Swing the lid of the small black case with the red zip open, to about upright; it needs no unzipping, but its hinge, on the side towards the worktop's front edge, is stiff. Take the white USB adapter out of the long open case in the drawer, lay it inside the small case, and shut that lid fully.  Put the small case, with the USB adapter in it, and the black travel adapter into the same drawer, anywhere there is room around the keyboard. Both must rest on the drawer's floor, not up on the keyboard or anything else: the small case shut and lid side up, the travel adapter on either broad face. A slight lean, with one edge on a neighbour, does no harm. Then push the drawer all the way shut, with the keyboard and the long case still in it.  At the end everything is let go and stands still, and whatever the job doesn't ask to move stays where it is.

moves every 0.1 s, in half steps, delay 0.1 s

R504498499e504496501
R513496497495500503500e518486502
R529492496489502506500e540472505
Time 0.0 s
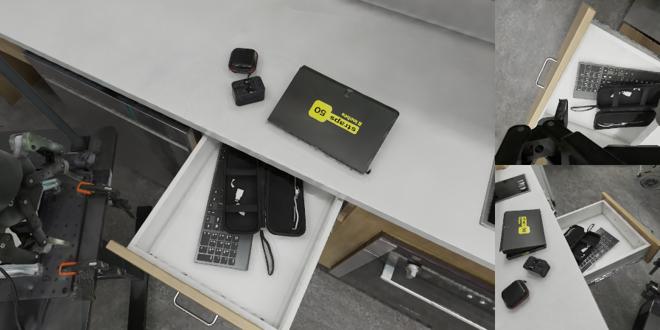C563 R442613289519598507499493600081e312537305

R552486495480502508500e570454509
R578482499473502512500e602438512
R603486508466500515500e636426515
R628494524466496517500e666420516
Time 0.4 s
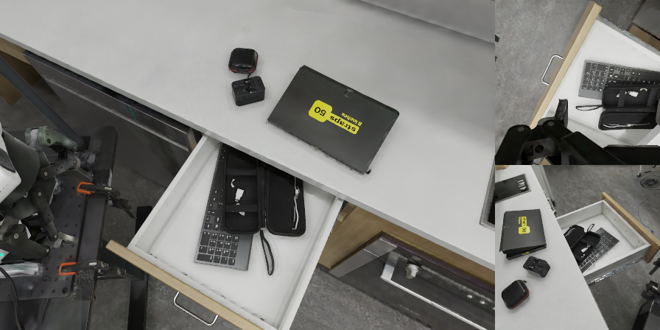C563 R446611290516599499499501600081e318533306

R649508547466492517500e695424516
R668526576468488517500e717434517
R677548606472486516500e734452516
R681570638479482514500e745472515
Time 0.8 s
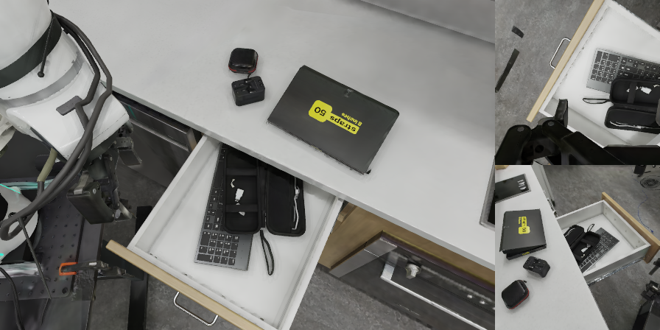C563 R464612298510598483493518598081e340524309

R674590667487480513500e747494513
R663604691495480511500e743518510
R646612710504480511500e736540509
R606580652505488507500e671538507
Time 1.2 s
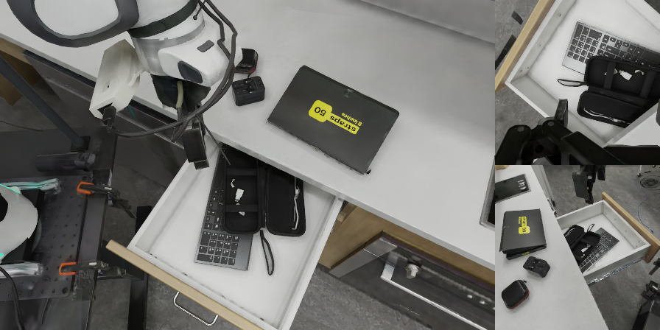C563 R485625324506597477480523595081e370522311

R590580659509488506500e659550504
R581576665516490503500e649560502
R572578688521492505500e648572500
R560576693525494506500e644580499
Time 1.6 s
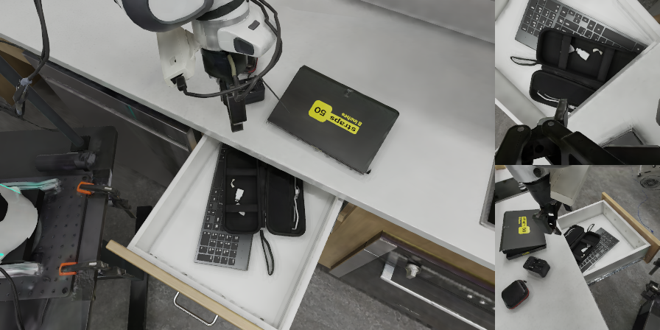C563 R496641354504599484470517594081e395529313

R551568679527496506500e631582498
R545554649525500506500e611578496
R541538613521502505500e587566495
R535520575516504503500e563550493
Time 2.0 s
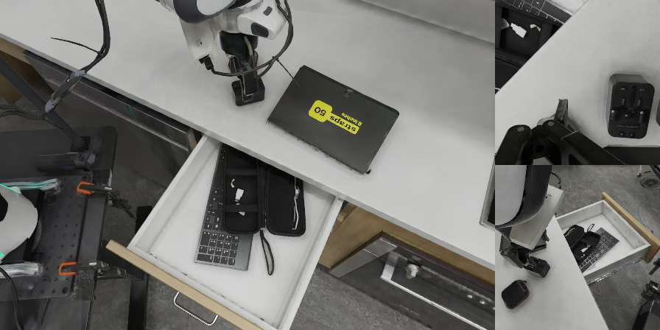C563 R499651379500600496467504594081e410538314

R530506541510504500500e539532492
R525496518504504499500
R519492506
R514490501
